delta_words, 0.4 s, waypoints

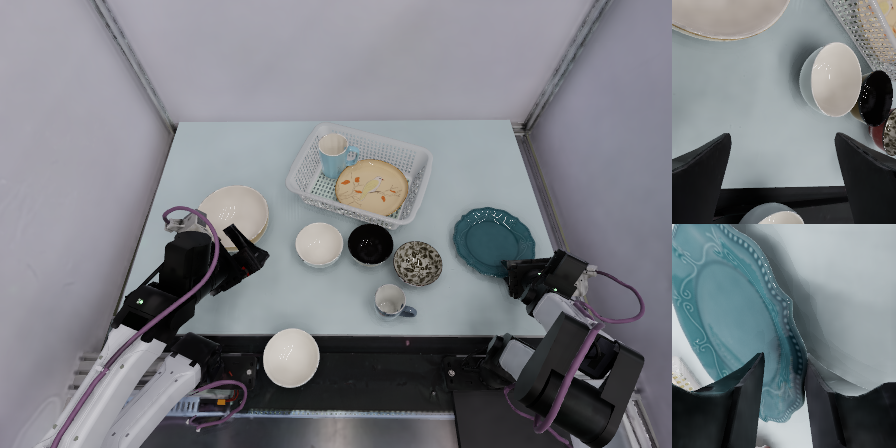R 411 831 357, 23 73 65, 12 64 -76, 32. L -204 696 319, 20 64 74, 81 -53 23, 88. Camera 856, -2 86 51, 100 2 0

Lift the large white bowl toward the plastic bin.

R up 1 tipaway 0 close 32 L left 20 away 18 tipleft 2 close 51
